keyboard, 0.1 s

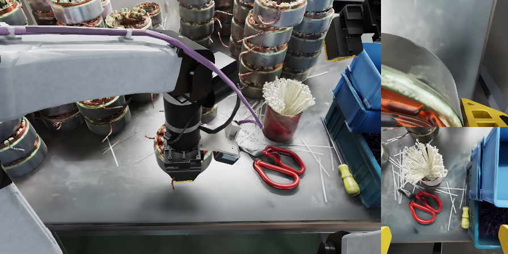R 272 232 361, 0 89 46, 100 0 0, 93. L -22 432 289, -2 100 -1, 4 -1 -100, 29. Camera 539, -2 74 67, 100 2 0

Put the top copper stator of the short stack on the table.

L> d7 f8 s6 e1 x29
